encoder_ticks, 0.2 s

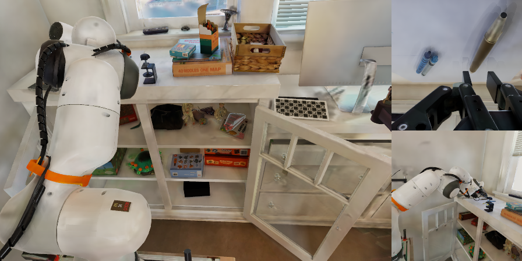R joints 2 52 34 -64 -82 142 72, 866 314 420, 79 -5 -61, 7 100 0, 27. Camera -186 -253 853, 76 12 -64, 10 -99 -7
2073,2640,2438,1314,1111,3661,2869,27

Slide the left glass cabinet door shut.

2022,2528,2489,1186,1162,3641,2846,0
